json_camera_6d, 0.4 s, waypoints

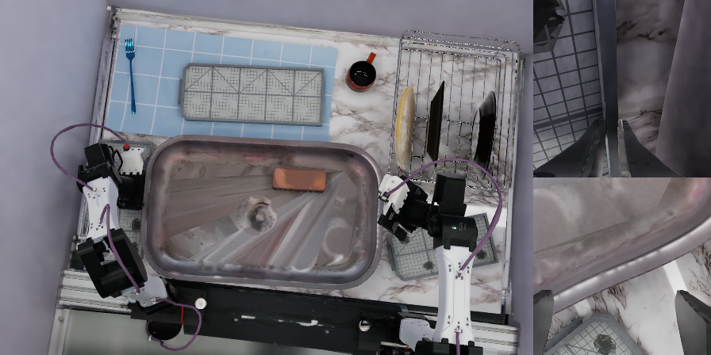R 285 72 1314, -62 -21 76, 48 -87 15, 69. L -322 71 1483, 31 11 94, 95 1 -31, 8. Camera 1505, 0 -14 -99
{"right": {"position": [0.285, 0.072, 1.314], "rotation": [-0.626, -0.454, -0.634, 0.477, -0.866, 0.149], "gripper": 0.069}, "left": {"position": [-0.322, 0.071, 1.483], "rotation": [0.040, -0.994, 0.101, 0.950, 0.007, -0.313], "gripper": 0.008}}

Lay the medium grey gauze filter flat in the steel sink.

{"right": {"position": [0.285, 0.072, 1.314], "rotation": [-0.626, -0.455, -0.633, 0.477, -0.866, 0.151], "gripper": 0.070}, "left": {"position": [-0.329, 0.063, 1.441], "rotation": [0.050, -0.994, 0.094, 0.972, 0.026, -0.235], "gripper": 0.000}}
